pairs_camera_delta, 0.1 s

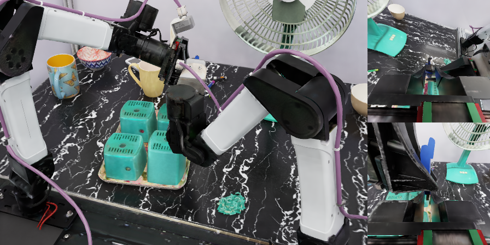R 14 -57 979, 12 -60 79, 99 12 -6, 15. L 30 -91 962, 93 36 3, -13 42 -90, 26. Camera 714, 0 -79 -61

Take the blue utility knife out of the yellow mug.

R: position x=+0 y=-1 z=+0 rotation rx=-0.1 ry=+0.0 rz=-0.1 grip=-15 | L: position x=+0 y=+0 z=+2 rotation rx=-0.1 ry=-0.2 rz=+0.0 grip=-26
